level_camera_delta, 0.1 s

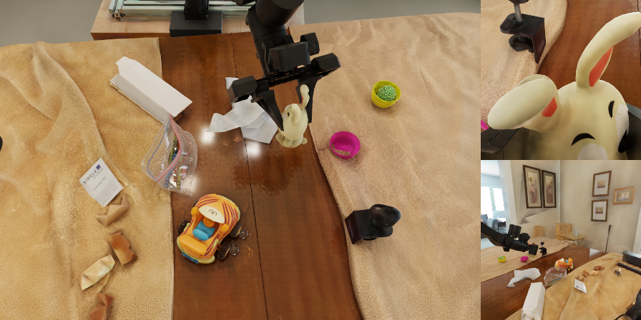R 94 453 307, 30 47 -83, -94 0 -34, 41. Camera 586, 0 89 45, 100 0 0

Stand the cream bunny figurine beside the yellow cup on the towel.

R568527580500471500496
